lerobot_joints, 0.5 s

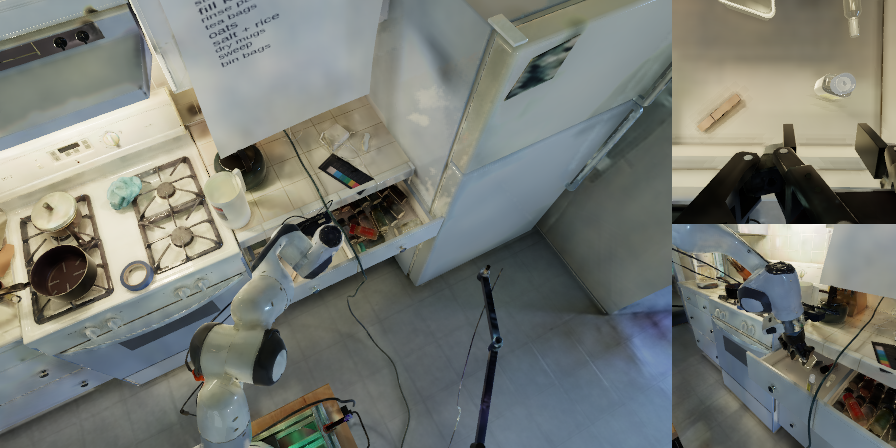R joints -28 32 -17 -103 37 143 110, 535 -462 4, 31 1 -95, 4 -100 1, 49. Camera -61 -250 1436, 42 -20 -89, -43 -90 0
{"j1.pos": -27.9, "j2.pos": 32.2, "j3.pos": -17.0, "j4.pos": -102.7, "j5.pos": 36.7, "j6.pos": 142.6, "j7.pos": 109.6, "grip.pos": 56}

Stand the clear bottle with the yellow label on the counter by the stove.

{"j1.pos": -28.0, "j2.pos": 33.1, "j3.pos": -17.3, "j4.pos": -101.2, "j5.pos": 37.3, "j6.pos": 142.0, "j7.pos": 110.7, "grip.pos": 57}
